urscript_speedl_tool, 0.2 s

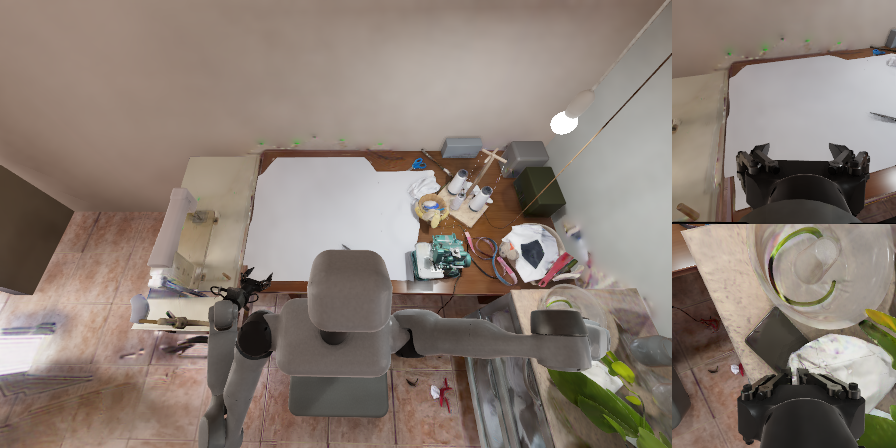R 771 1189 94, 28 96 -5, 89 -28 -35, 10. L -347 1226 426, 25 57 79, 96 -2 -29, 89. Camera 1427, -2 88 47, 100 2 0

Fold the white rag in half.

speedl(in_tool([0.008, 0.079, -0.095, 0.02, 0.02, -0.17]), a=5) # right
rq_move(255) # right
speedl(in_tool([0.000, 0.000, 0.000, 0.00, 0.00, 0.00]), a=5) # left
rq_move(0) # left
